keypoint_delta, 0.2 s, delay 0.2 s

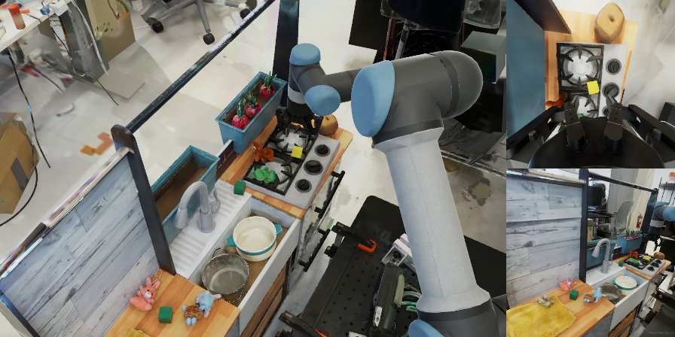R 132 1037 1023, 0 100 0, 93 0 -38, 54. Camera 1269, 0 76 65, 100 0 0

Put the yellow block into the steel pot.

R502504499500499498501499499
